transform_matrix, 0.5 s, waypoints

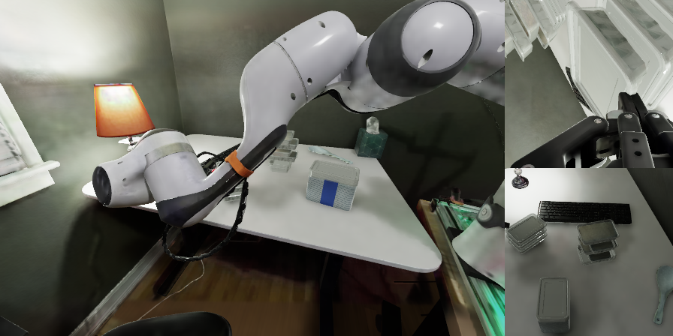R 696 78 101, 5 -91 -41, 38 39 -84, 4. Camera 323 506 414, 43 -78 -45, -87 -48 0
matrix: -0.922 0.384 0.046 0.696 0.119 0.394 -0.911 0.078 -0.368 -0.835 -0.409 0.101; gripper: 0.004

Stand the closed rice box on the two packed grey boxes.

matrix: -0.922 0.384 0.046 0.696 0.120 0.397 -0.910 0.078 -0.368 -0.834 -0.412 0.098; gripper: 0.015
